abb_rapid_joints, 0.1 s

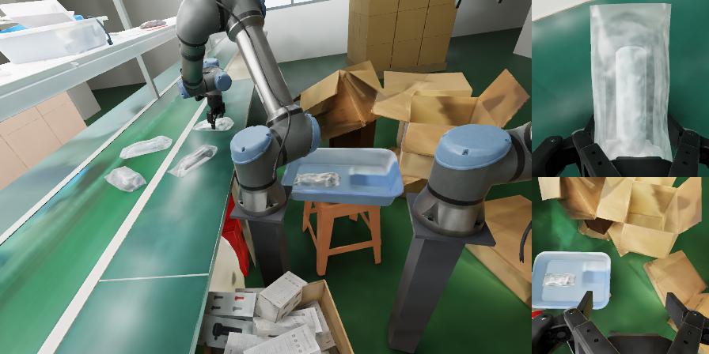R joints -72 -53 -112 -76 82 15, 371 -306 435, 50 2 -87, 1 -100 -1, 87. L joints -44 -125 -96 -42 97 -41, 543 659 15, 1 17 -99, 100 -7 0, 78. Camera -568 -6 543, 75 30 -58, 27 -95 -14
T_ROB_R: MoveAbsJ [-71.7,-52.9,-111.9,-76.4,82.2,14.6], vmax, fine, tool0;
T_ROB_R: g_MoveTo 87.4;
T_ROB_L: MoveAbsJ [-43.9,-125.1,-96.0,-41.5,96.5,-40.5], vmax, fine, tool0;
T_ROB_L: g_MoveTo 78.4;

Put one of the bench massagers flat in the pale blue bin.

T_ROB_L: MoveAbsJ [-43.8,-124.8,-95.8,-41.9,96.4,-40.3], vmax, fine, tool0;
T_ROB_L: g_MoveTo 38.3;
